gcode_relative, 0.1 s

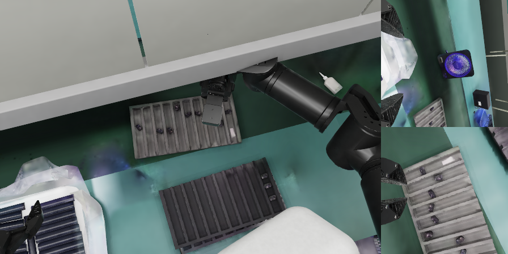R 553 -88 105, 9 -2 -100, 43 90 2, 21. L 378 459 233, 77 -28 -57, -34 -94 0, 92. Camera 168 89 1128, 29 -8 -95, -26 -97 0

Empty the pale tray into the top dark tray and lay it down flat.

T1 G91 G1 X3.9 Y6.1 Z-9.8 A-0.5 B-1.7 C4.3 S19.8
